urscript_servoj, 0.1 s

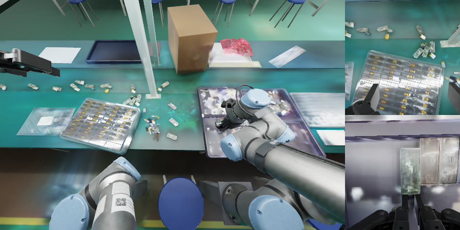R joints -65 -86 -143 -40 90 23, 349 -287 16, 0 0 -100, 3 -100 0, 11. L joints -45 -54 -111 -84 71 40, 374 374 408, 48 2 -88, 1 -100 -2, 88. Camera 125 0 640, 45 1 -89, 1 -100 0
servoj([-1.1321, -1.5077, -2.5045, -0.7021, 1.5711, 0.4015]) # right
rq_move(223) # right
servoj([-0.7815, -0.9377, -1.9325, -1.4630, 1.2420, 0.7057]) # left
rq_move(0) # left

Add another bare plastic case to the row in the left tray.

servoj([-1.1428, -1.5327, -2.4817, -0.6989, 1.5711, 0.3889]) # right
